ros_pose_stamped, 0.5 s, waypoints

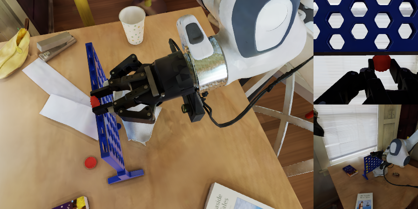R 679 -110 264, 86 -47 -20, 47 88 0, 30. Camera 714 81 587, -30 -32 -90, -73 68 -1
pose: {position: {x: 0.6789, y: -0.1101, z: 0.2643}, orientation: {x: 0.189, y: 0.750, z: -0.155, w: 0.614}}
gripper: {position: 0.0305}

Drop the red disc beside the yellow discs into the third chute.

pose: {position: {x: 0.6817, y: -0.1107, z: 0.2640}, orientation: {x: 0.191, y: 0.750, z: -0.156, w: 0.615}}
gripper: {position: 0.0004}
